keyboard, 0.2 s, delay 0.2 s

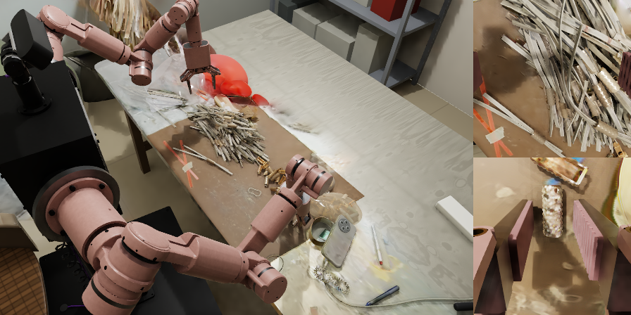R 182 1034 672, 13 98 16, 76 1 -66, 27. L -127 903 1151, 6 100 -6, 97 -4 25, 81. Camera 1057, 0 74 67, 100 0 0

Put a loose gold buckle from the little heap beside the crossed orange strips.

R> f1 x27
